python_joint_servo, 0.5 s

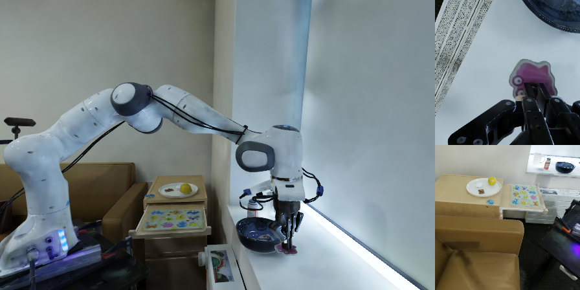R joints -38 53 -33 -73 33 123 30, 385 -657 136, 6 -3 -100, 95 -31 7, 11. Camera -204 -851 506, 79 60 -13, 61 -79 0
arm.servo_j([-0.664, 0.933, -0.568, -1.281, 0.584, 2.139, 0.522])
arm.gripper.move(0.011)

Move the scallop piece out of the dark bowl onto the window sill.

arm.servo_j([-0.721, 1.138, -0.547, -1.061, 0.572, 2.087, 0.576])
arm.gripper.move(0.000)
